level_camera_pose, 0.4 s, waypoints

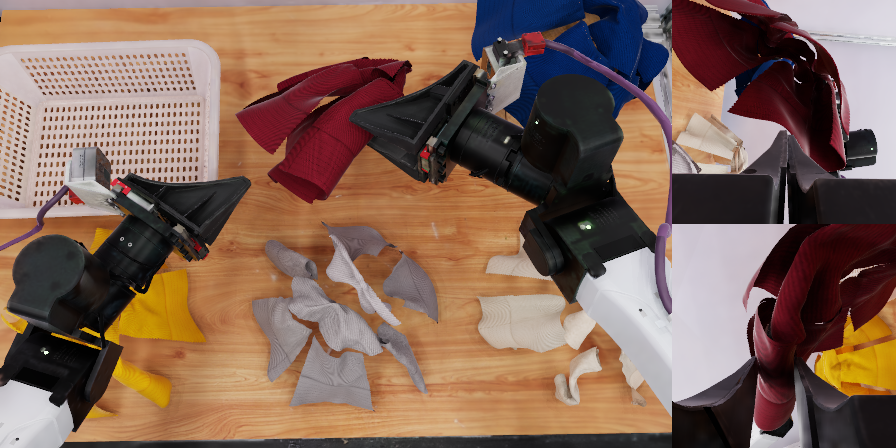R 32 511 257, -80 19 57, 17 98 -8, 28. L -109 552 205, 56 8 82, 2 -100 8, 0. Camera 823, 0 96 28, 100 0 0
R508628314420519557517598492028 L473638301556508582502400508000

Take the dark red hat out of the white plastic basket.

R508628314421519558517598491000 L481633310564502576501400502000
